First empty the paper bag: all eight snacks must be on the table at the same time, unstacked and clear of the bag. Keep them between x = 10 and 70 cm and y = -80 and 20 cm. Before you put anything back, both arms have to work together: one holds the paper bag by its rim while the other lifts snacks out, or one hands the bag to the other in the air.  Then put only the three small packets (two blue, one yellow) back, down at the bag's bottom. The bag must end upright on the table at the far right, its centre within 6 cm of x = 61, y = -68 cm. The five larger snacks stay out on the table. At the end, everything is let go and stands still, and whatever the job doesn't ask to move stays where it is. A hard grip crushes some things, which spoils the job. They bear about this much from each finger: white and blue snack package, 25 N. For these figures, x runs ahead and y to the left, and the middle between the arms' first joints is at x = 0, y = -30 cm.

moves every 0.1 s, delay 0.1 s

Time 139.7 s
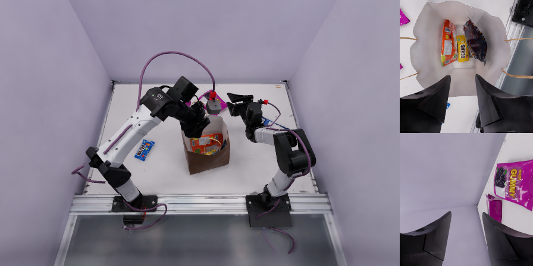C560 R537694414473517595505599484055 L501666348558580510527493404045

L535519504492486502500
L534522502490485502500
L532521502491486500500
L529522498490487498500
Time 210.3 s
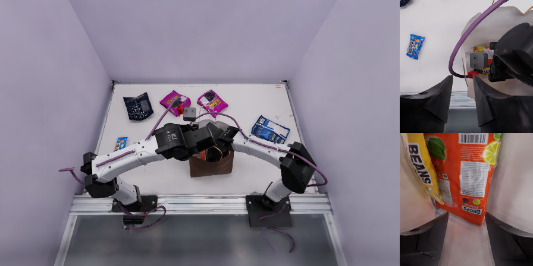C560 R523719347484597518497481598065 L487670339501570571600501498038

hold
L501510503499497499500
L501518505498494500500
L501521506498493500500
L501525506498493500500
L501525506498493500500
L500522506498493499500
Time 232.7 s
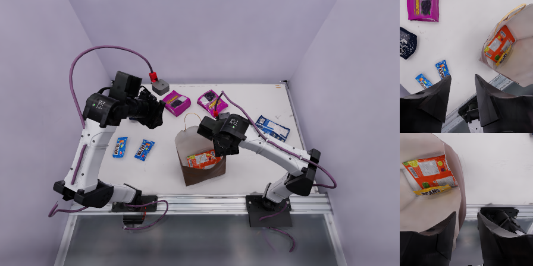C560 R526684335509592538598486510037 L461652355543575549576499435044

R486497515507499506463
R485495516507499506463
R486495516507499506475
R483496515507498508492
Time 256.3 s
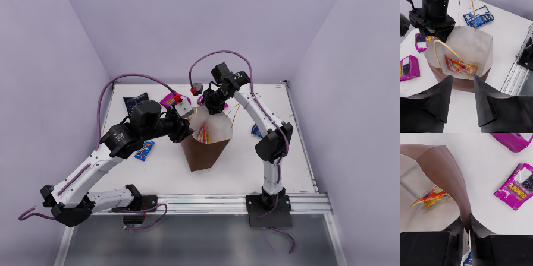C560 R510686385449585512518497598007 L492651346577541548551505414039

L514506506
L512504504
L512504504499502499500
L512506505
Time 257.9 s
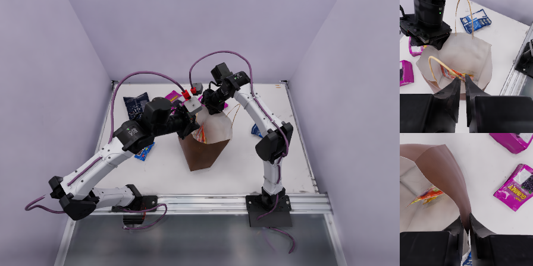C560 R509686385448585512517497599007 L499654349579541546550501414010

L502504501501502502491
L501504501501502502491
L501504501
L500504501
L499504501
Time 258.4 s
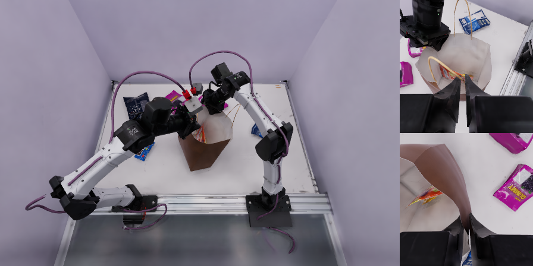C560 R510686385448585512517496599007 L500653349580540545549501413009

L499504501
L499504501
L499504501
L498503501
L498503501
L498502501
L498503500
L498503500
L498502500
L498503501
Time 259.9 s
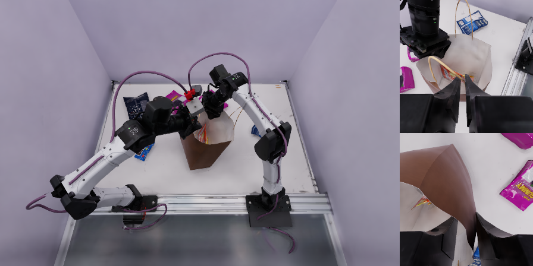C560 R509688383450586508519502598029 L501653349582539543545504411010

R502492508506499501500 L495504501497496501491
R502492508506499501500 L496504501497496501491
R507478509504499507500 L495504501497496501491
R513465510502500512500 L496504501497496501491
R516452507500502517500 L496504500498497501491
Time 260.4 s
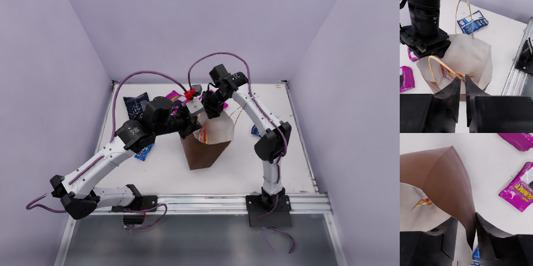C560 R509686384447585509518501598029 L501653349581539543546504411010

R519450502496505518500 L497503500498498501491
R511460487491509515511 L497503499
R503465477489514512510 L498503498
R497469470487519510508 L499503497
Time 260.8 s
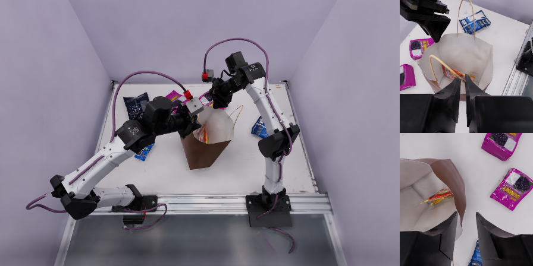C560 R514673388435575513524504597036 L500653350580540545548504412010

R496466466487523509500 L499502498
R494464466489525508500 L499502498
R492466469490526507500 L500502498
R496475472490527505513 L500502498
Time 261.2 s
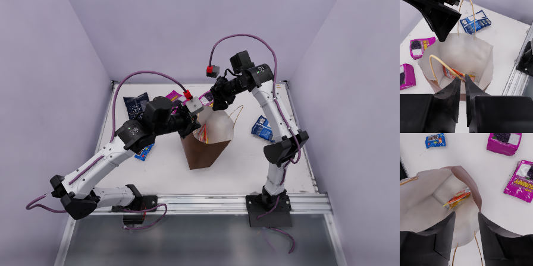C560 R513664379432572518541517590040 L500653350580540545548504412010

R501482475490529504513 L500502498
R508490475492531503510 L500501498
R512492475494532503500 L500501498
R514493474497532503500 L500502498
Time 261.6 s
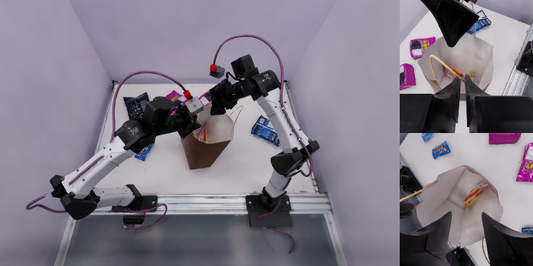C560 R514659370435572525560527575053 L500653350580540546548504412010

R515491477498532504500 L500501498
R510493488500525503500 L500501498
R510496492499523502500 L500501498
R509500495499522501500 L500501498
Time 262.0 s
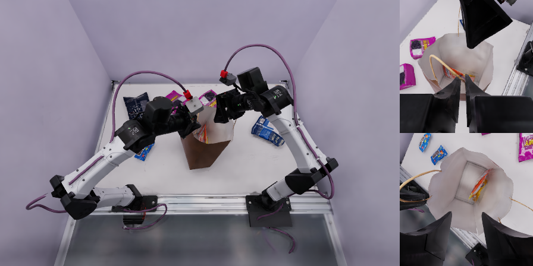C560 R518657360441571538575531559053 L500653350580540546548504412010

R509504492498521501500 L500501498
R508502494500517501500 L500501498
R508497495501515501500 L500501498
R507497498502514501500
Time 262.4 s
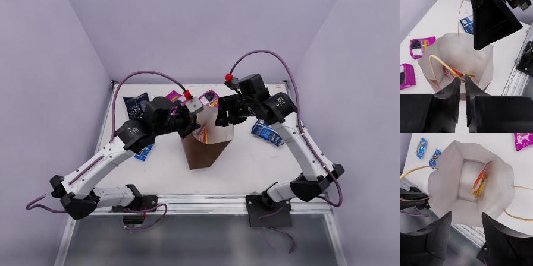C560 R519657356446572543582534546053 L500653350580540546548504412009

R506500497501513500500
R506502496500513500500
R507501496501513500500
R508501496501513500500
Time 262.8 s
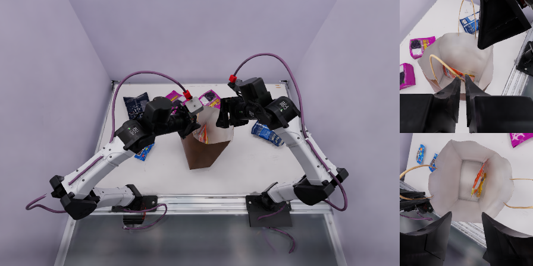C560 R520657354449572547585535539053 L500653350580540545548503413009

R508502497501511500500
R507501500501509499500
R505502502501507499500
R504503503501506498500
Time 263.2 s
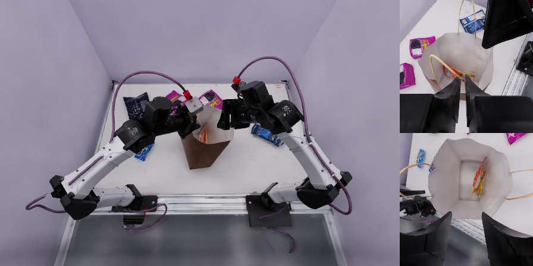C560 R522656352452571550587536533053 L500653350580540545548503413009

R503503503501505498500
R503503503501504498500
R503503502501503499500
R503502502
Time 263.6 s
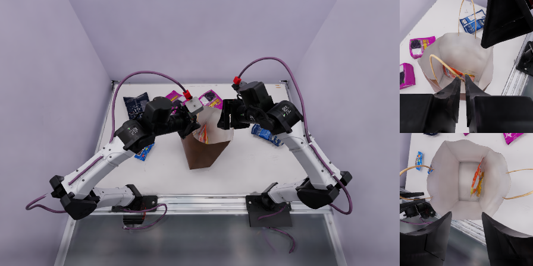C560 R522657353454572552589535531053 L500653350580540545548503413009

hold
R500497501
R499497501
R499497501
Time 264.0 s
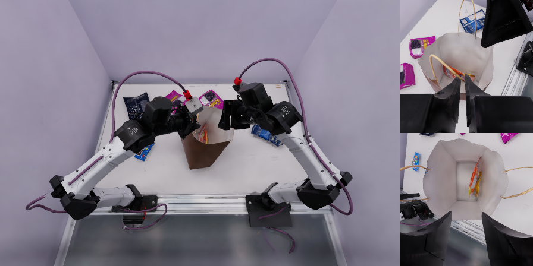C560 R523657353455572553589534529053 L500653350580540545548503413009

R499499501
hold
hold
hold
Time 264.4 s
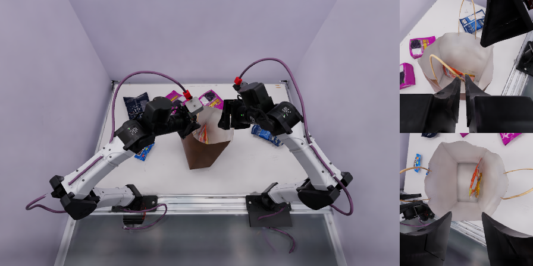C560 R523657353455571554589534530053 L500653350580540545548503413009

hold
R495515499494498498494
R491529499489496496494
R487540500485495495500
R484550501482495494500
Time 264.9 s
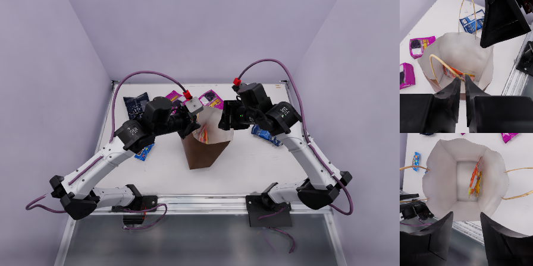C560 R522660353455574551589534529047 L500653350579540545548503413009

R483553501481495494500
R483551501482495495500
R483548501484496496500
R482548501486496497500
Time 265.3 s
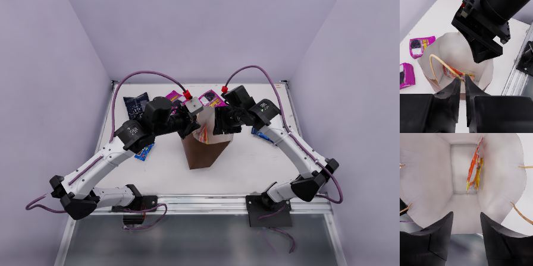C560 R518675353459584536591532527047 L500653350579540545548503413009

R483548501487497497500
R481548501491499497500
R479547501495500498500
R480543500
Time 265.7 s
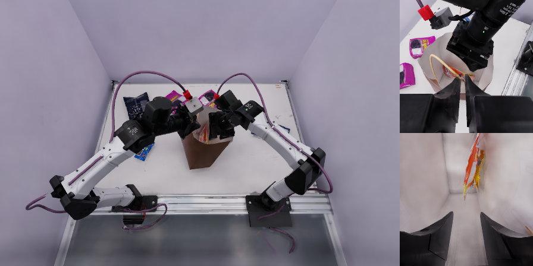C560 R514689354462589526591531526047 L500654350579540545548503413009

R481542502502503499500
R483539506505504500500
R486534506506505499500
R488528507505505500500
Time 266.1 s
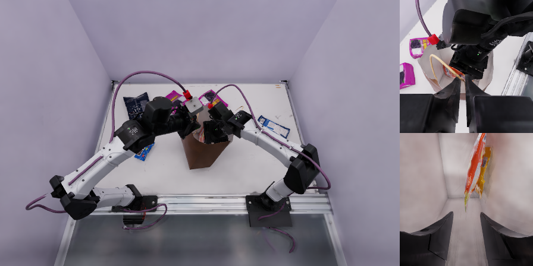C560 R510701352463589526592530526047 L500654350579540545548503413009

R489521508503505500500
R491520507502504500500
R494517504500503499500
R496518502499502498500
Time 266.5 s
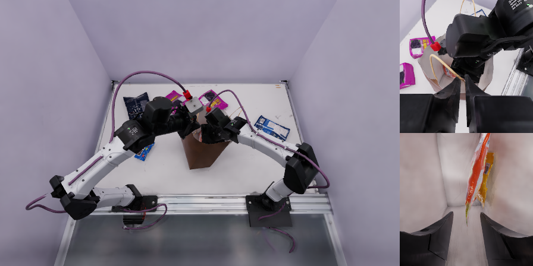C560 R507707353462587531592531524047 L500654350579540545548503413009

R497517501498502497500
R497518500497502497500
R498519499496502496500
R499520498496501496500
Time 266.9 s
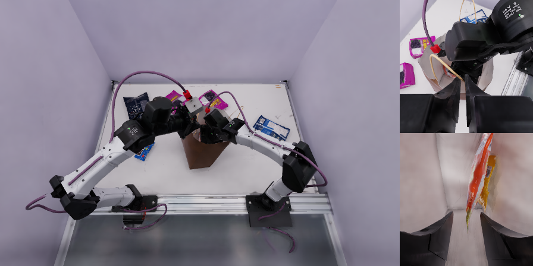C560 R505709354462587532592531523047 L500654350579540545548503413009

R499519498496501496500
R500517497497501497500
R500514497497501497500
R501511497498501497500
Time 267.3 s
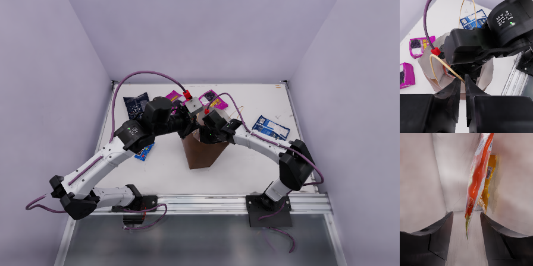C560 R505712354463588530593531522047 L500654350579540545548503413009

R500509498498501497460
R501509498498500497460
R501509497498500497465
R501509497497500497489
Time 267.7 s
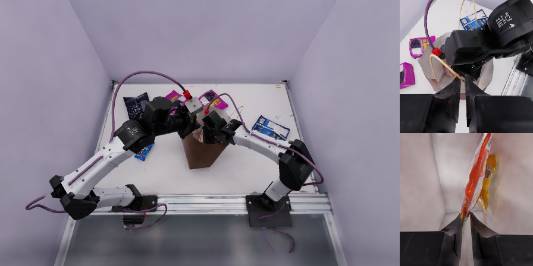C560 R505712354464588531593531522010 L500654350579540545548503413009

R501508497497500497492
R501507497497500498493
R501507497497500498493
R501507497497500498493
R501507497497500498493
R501507497497500498493
R501507497497500498493
R501507497497500498493
R501507497497500498493
R501507497497500498493
R501507497497500498493
R501507497497500498493
R501507497497500498493
R501507497497500498493
R501507497497500498493
R501507497497500498493
R500498494496498500493
R499489490495497502493
R499480488493496504493
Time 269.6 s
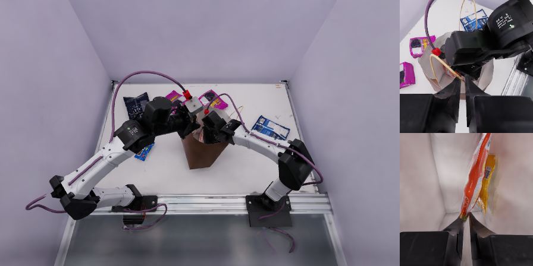C560 R505713355464588531593530521008 L500654350579540546549503413009

R499471487493495505493
R501461488493494507493
R503453492495493507493
R503459496498495507493
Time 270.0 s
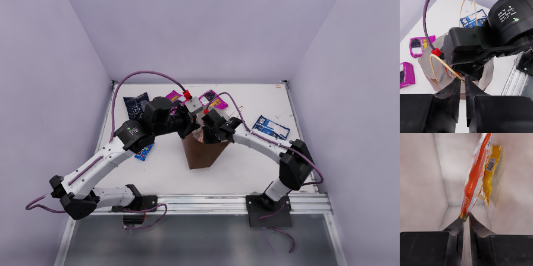C560 R505709351463590524592532522008 L500654350579540546549503413009

R504466500500496506493
R504475500501497505493
R503477500502497505493
R502476503504497505493
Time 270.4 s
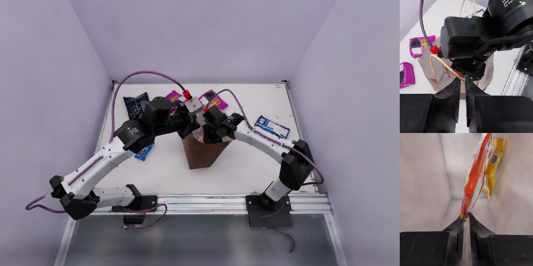C560 R505706350462590519591534522008 L500654350579540546549503413009

R500476505505498506493
R500477505505498505493
R499482504504499504493
R499490501502499502493
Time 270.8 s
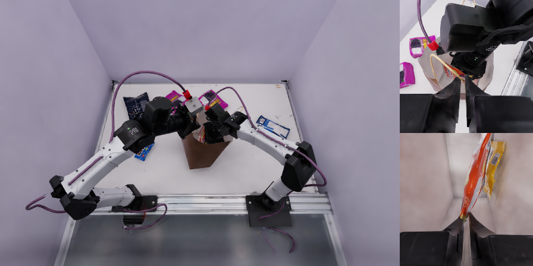C560 R506701351458588521590537524007 L500654350579540546549503413009

hold
R501505499
R501505500
R500505500
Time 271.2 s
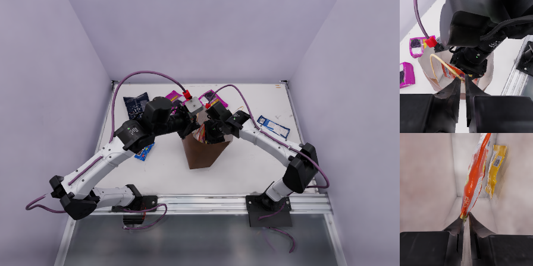C560 R505699351457587522589538526007 L500654350579540546549503413009

R500505500
R500504500
R500504500
R500504500
R500504500
R500504500
R504490499500499500494
R508475497501498501494
R509471496
R510458496504497503494
R512451493505496503494
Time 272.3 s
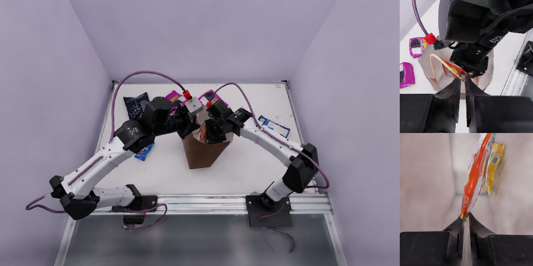C560 R507696351458588521589537525007 L500654350579541546549503413009

R512453492505496503494
R515448491508497504494
R518450490510498505494
R520451489511498504494
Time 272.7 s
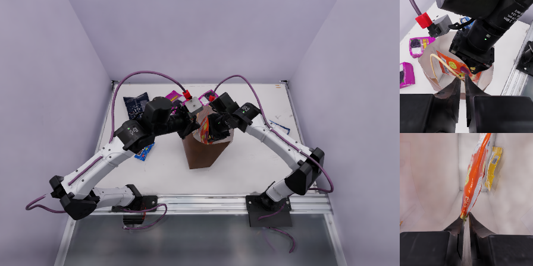C560 R509685350455586524588538529007 L500654350579541546549503413009

R522447491514499505494
R522445493516500506494
R522449494516501505494
R523449495517502505494
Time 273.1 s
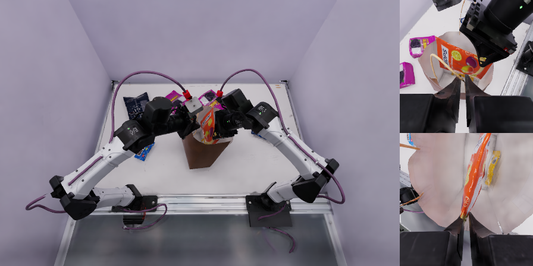C560 R514671347450581531585540534007 L500654350579541545549503413009

R524449496518503505494
R523451497517503505494
R524450499517504505494
R524448500518504505494
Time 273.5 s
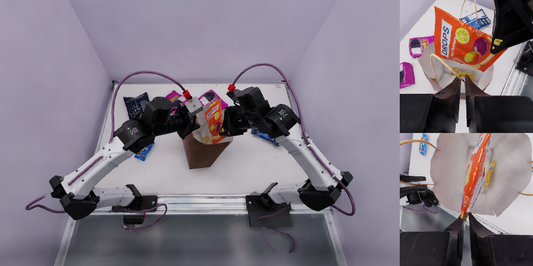C560 R519659346446573542584540537007 L500654350579541545549503413009

R523451501517504504494
R525451500518505505494
R526450499519506506494
R525453499519506506494
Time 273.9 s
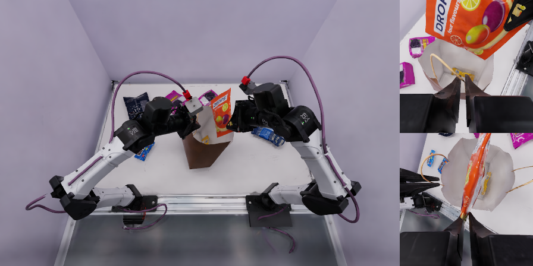C560 R525646346445564553583539540007 L500654350579541545548503413009

R532456500519506507494
R538459503518507508494
R539464505517507508494
R538472506513503508494 L493502499501500497492
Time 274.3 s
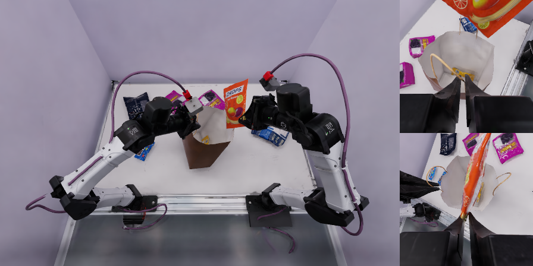C560 R536637346448553566585538536007 L500654350579541545548503413009

R534481507509499507494 L485503496502500494492
R535489511506496507494 L477504494503500492492
R520494507504493505494 L482504495503500493492
R515500504503489505494 L483504497503500492492
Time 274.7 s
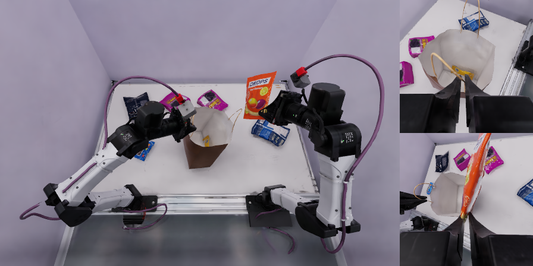C560 R552632351454546576587542527007 L494654346581537545548502412008

R514506504501488506494 L484501499505501490493
R524510508500491507494 L479502499505500488493
R519510507500492505494 L485501500505500490493
R510517507500490507494 L486500500505500490493
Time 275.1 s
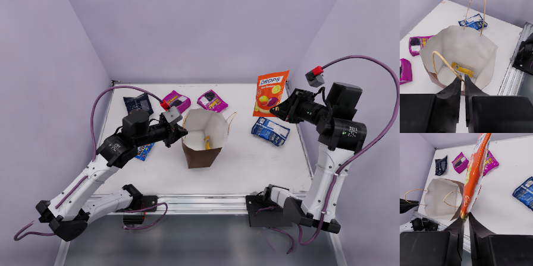C560 R562634354452544576585547526007 L487656344584530546548499412008

R505523506500490508494 L486500500506501490493
R509530509499494510494 L481502499506501489493
R509519509502496507494 L487500499506501491493
R503519510504496506494 L489499499506501491493
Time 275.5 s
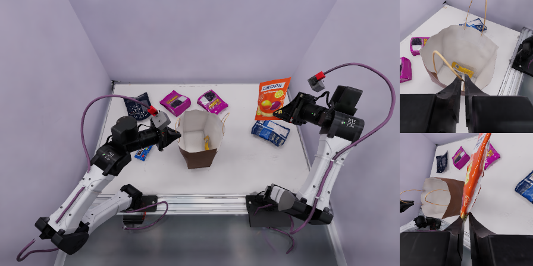C560 R568644357447546572580556523007 L480658342585523547549497413007

R499520511506496506494 L490499499507502492493
R499531514504497508494 L486501498507501491493
R499521512504499507494 L490498499506501492494
R499519513504500507494 L492497499507502493494
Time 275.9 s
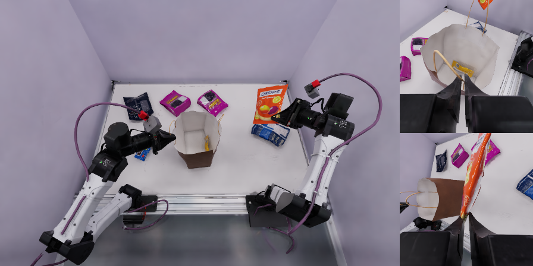C560 R569655360445545570576561521006 L476661341586517548549495413007

R497519514504500507494 L493496499507502493494
R496528514503501509494 L491498499507502493494
R495520511503500508494 L493495499508501493494
R494520513503500508494 L495495500508501494495
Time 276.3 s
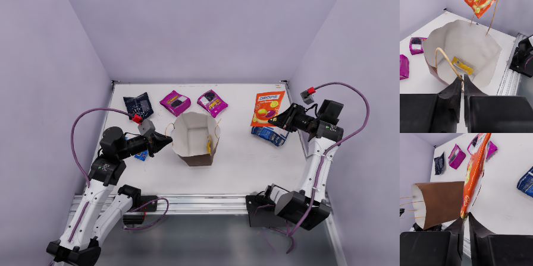C560 R570666363445544571573566516006 L473663339587513547548493413006

R493520514504500508495 L495495502508501495495
R491529515502500510495 L493496503508500495495
R490522511502499509495 L494496504507499497496
R488519512502500509495 L496495504507499498496
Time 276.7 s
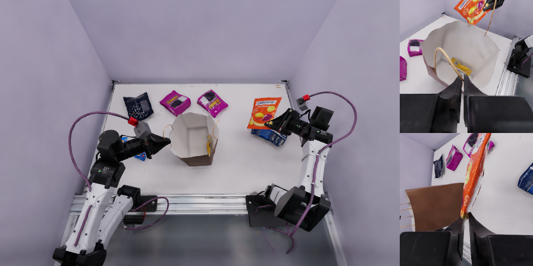C560 R570678366444542572569572511006 L471663338588508546546491412005

R486520514503501509495 L498495505507499499496
R483530515501501511495 L499495506507499499496
R486524512500501509495 L498495506507498499496
R486521514501503508495 L498495507507498499533
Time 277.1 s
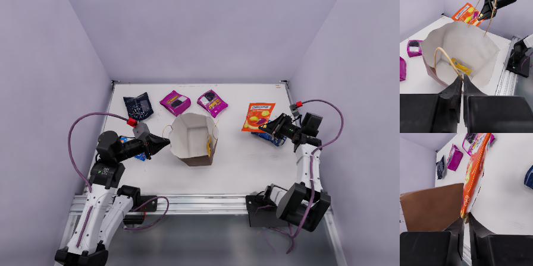C560 R567688368442539571562578508006 L471663338589508545546491412005

R485521516501504508495 L498495507507498499533
R480530515499504510495 L498494506507498499529
R484523513499504509495 L499476506513499497500
R482521514499505509495 L491464501516499496500
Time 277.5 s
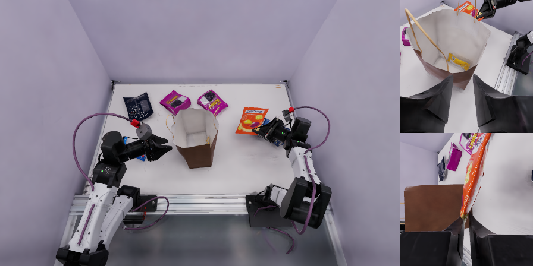C560 R562699370440538571555583502006 L470670338588514546548485414037

R479518515501506509495 L482461496516500497500
R472523514500506511495 L475459489515501497500
R478518511500505510495 L484462484514505498500
R481516513501506510495 L488464486510506504517
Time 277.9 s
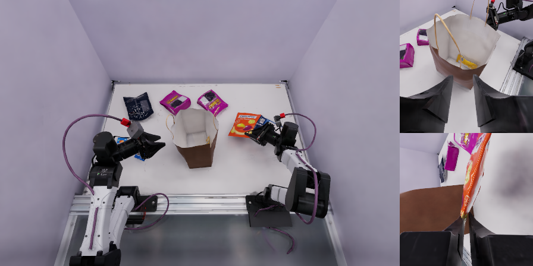C560 R555709372440538570548588493006 L462667341583511555556487418037

R482514516503507509495 L488467492505506510517
R480515514504506509495 L486468498503504512512
R483520510503504507495 L478473509499499515500
R490517510506504505495 L477483512495498517500
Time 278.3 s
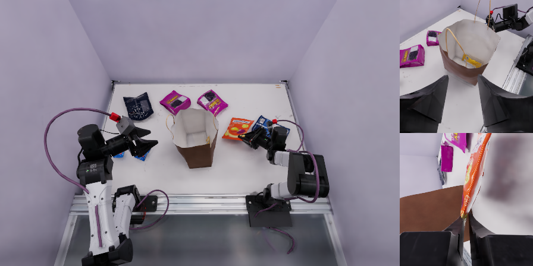C560 R550720373440538570540590485006 L456658340581517557558492419053

R496514512509503503495 L476481513495496519500
R496513509509502502495 L476482514497495519500
R497511506508501501495 L478486512497494518500
R497505503506501501496 L485489507500496513500
